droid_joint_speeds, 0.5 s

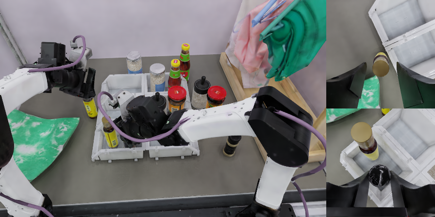R joints 59 98 58 5 10 5, 262 80 107, 55 61 -57, 74 -67 0, 41. L joints -6 95 70 -21 13 13, 429 227 139, 64 -30 -71, -42 -91 0, 60. Camera -197 -7 765, 64 -4 -76, -6 -100 0

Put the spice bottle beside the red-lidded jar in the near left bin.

[0.00, 0.00, 0.00, 0.00, 0.00, 0.01, 1.00, 0.00, 0.00, 0.00, 0.00, 0.00, 0.00, 0.36]
